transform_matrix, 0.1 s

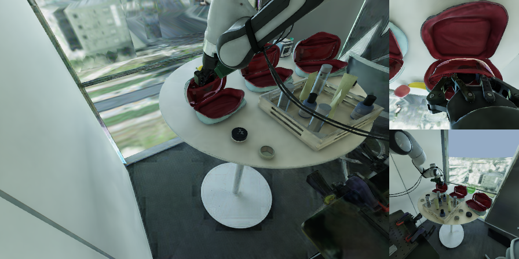R 755 252 90, 33 5 -94, -23 97 -3, 55. Camera 146 562 500, 67 -26 -70, -43 -90 -8
matrix: -0.916 -0.227 0.332 0.755 -0.223 0.974 0.048 0.252 -0.334 -0.030 -0.942 0.090; gripper: 0.055

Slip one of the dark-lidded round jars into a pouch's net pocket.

matrix: -0.920 -0.235 0.313 0.759 -0.221 0.972 0.078 0.259 -0.322 0.002 -0.947 0.079; gripper: 0.014
